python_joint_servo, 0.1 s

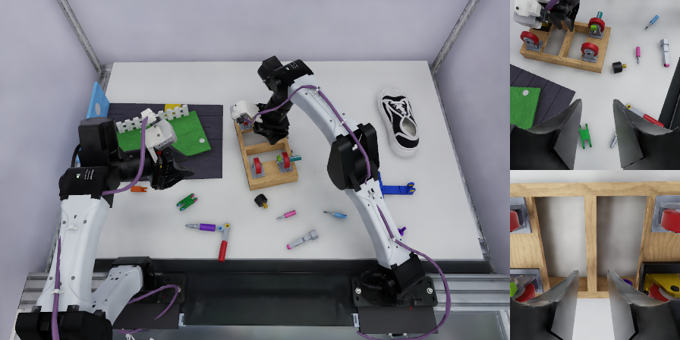R joints 31 148 146 -80 -24 -69, 417 -7 70, -11 42 -90, 98 22 -1, 32. L joints 1 53 52 -40 60 36, 222 182 249, 41 -85 -34, -90 -44 0, 35. Camera -181 12 955, 48 2 -88, 1 -100 -2
right.servo_j([0.541, 2.579, 2.543, -1.400, -0.425, -1.212])
right.gripper.move(0.032)
left.servo_j([0.024, 0.917, 0.910, -0.693, 1.039, 0.629])
left.gripper.move(0.035)

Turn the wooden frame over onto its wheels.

right.servo_j([0.557, 2.557, 2.439, -1.309, -0.427, -1.197])
